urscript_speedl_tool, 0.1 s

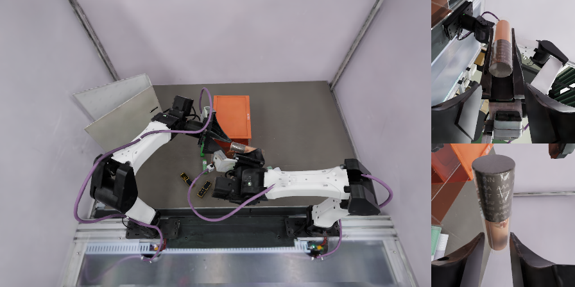R 111 685 360, 9 26 96, 29 -93 23, 30. L 8 655 378, 94 28 -19, 32 -92 24, 53. Camera 924, -3 86 51, 100 4 0

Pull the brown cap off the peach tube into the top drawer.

speedl(in_tool([-0.011, 0.002, -0.002, -0.08, 0.01, -0.09]), a=5) # right
rq_move(255) # right
speedl(in_tool([0.009, -0.002, 0.048, 0.00, 0.04, -0.02]), a=5) # left
rq_move(98) # left
